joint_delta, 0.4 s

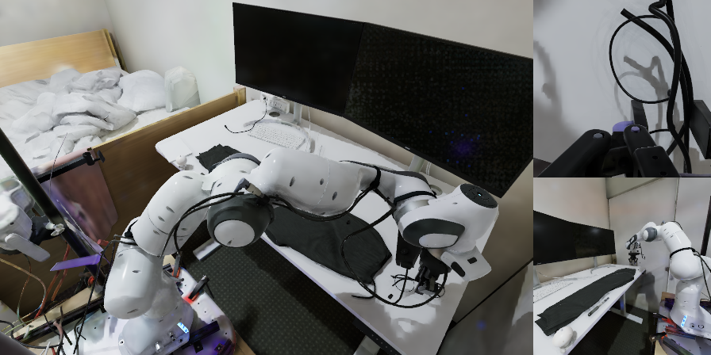R joints -38 37 -9 -76 5 114 24, 525 -516 51, 0 -3 -100, 93 36 -1, 35. Camera -37 -471 773, 53 53 -66, 70 -71 0

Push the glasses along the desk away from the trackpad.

R514574481601534456693465
